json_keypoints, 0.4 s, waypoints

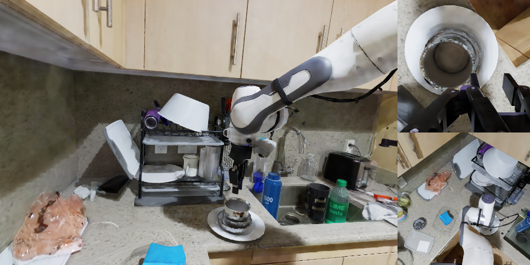R 501 -120 187, 0 -3 -100, -18 98 -3, 35. Camera 189 502 494, 62 -77 -17, -77 -63 6
{"arm": {"points": [500.1, -116.9, 306.8, 505.6, -147.6, 187.6, 495.4, -93.2, 186.0]}}

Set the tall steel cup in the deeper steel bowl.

{"done": true}
